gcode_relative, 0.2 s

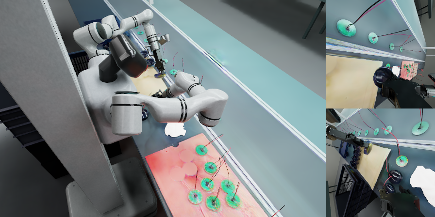R 216 90 102, -20 56 -81, 36 -72 -59, 56. L 334 266 142, 2 -67 -75, 17 -73 66, 3. Camera -69 -610 869, 29 62 -73, 91 -42 0

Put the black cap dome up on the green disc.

T1 G91 G1 X7.7 Y-14.1 Z11.0 A10.9 B-1.1 C1.4 S54.3
T2 G91 G1 X-6.0 Y-39.5 Z15.0 A-9.9 B3.4 C0.8 S0.0
